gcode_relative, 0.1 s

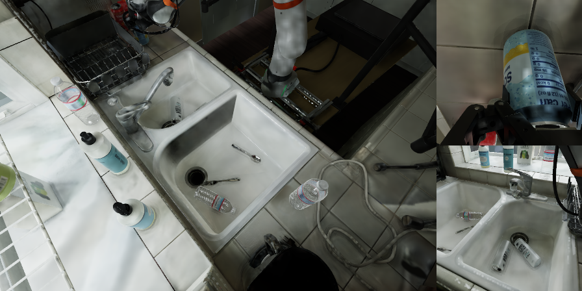R 433 -602 85, 5 -49 -87, 99 12 -1, 59. Camera 737 434 723, -28 -36 -89, -78 62 0

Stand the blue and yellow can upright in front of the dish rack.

G91 G1 X-0.3 Y-0.4 Z0.2 A0.0 B0.0 C0.0 S86.2
